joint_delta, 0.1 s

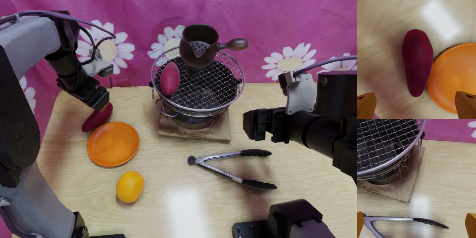R joints 6 34 44 -50 1 1, 214 -208 215, 76 7 -65, 9 -100 0, 92. L joints 2 103 84 -62 5 39, 370 230 116, 16 -7 -98, -60 -80 -4, 71. Camera -49 44 585, 58 -10 -81, -9 -99 6

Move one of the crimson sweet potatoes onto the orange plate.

R500500500500500500501 L504517509486514508501
